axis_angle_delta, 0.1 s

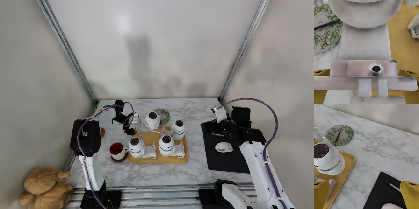R 301 -282 267, 74 27 -62, 38 -92 5, 93. L 396 144 97, 6 -66 -74, -99 5 -12, 88. Camera -116 -2 841, 69 1 -72, -1 -100 -2

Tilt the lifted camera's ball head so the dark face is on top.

right position: -0.1 -1.3 -0.3; rotation: -0.06 0.35 -0.94 9.7; gripper: 9.3
left position: -1.5 -0.2 -3.9; rotation: -0.33 0.93 -0.18 7.3; gripper: 4.7
